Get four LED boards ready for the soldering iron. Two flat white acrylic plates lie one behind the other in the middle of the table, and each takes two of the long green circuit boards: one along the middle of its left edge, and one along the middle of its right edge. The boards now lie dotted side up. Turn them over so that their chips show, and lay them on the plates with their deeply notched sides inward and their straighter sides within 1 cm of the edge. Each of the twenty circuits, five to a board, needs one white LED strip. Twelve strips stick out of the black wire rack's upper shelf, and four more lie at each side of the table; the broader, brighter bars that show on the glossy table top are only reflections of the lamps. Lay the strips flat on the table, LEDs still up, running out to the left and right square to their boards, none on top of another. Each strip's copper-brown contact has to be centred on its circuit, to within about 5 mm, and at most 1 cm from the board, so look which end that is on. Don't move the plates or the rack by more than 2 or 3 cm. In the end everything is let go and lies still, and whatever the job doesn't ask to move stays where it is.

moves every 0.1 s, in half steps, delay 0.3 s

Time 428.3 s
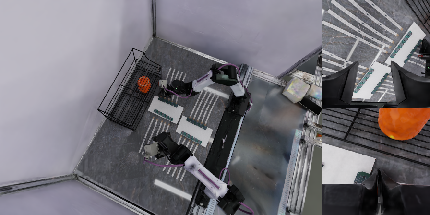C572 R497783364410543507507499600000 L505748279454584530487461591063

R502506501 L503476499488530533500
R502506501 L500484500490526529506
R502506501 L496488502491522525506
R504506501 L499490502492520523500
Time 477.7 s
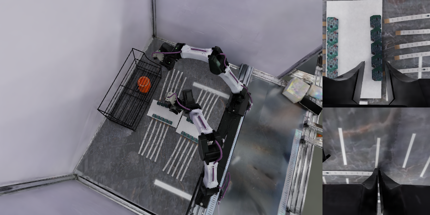C572 R515785415468594509530501596000 L518778340432567529539500592037

R506502499 L497478505500498507500
R506502499 L497476505501498506500
R504502498 L498480503
R506502499 L499484502
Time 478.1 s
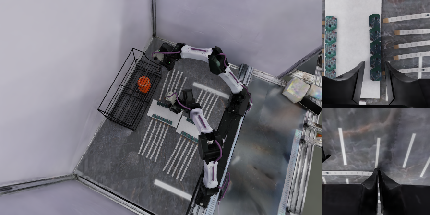C572 R515785415468594509530501596000 L518778340431567528538500592037

R506502499 L499490502
R506502499 L499492502
R506502499 L499492502
R506502499 L500496500
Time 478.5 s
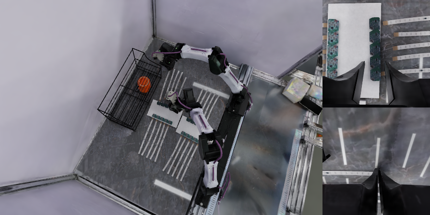C572 R515785415468594509530501596000 L518777340430566527538501593037

R506502499
R506502499
R506496502 L502512501
R506492506 L503528502500498500500
R508480513 L503534502
R509468523 L503540502
R507450536 L502542501
